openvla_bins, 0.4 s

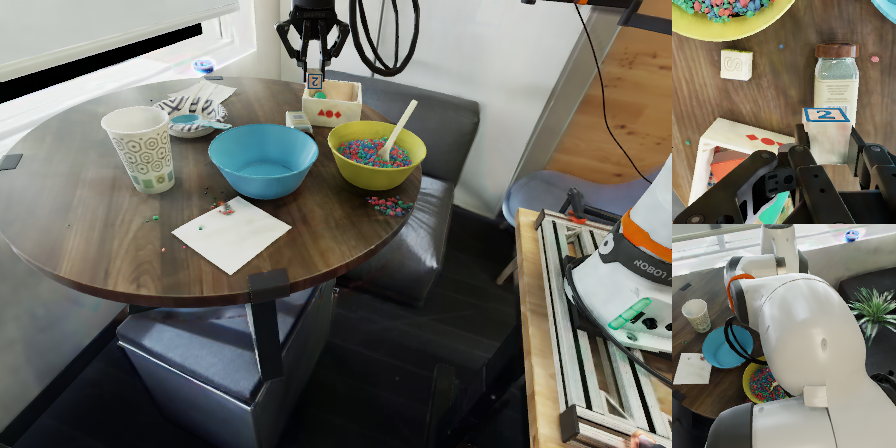R -43 -288 672, -4 77 64, -97 12 -20, 29. Camera 359, 9 -75 -65

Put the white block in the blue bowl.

114 152 104 123 153 155 1
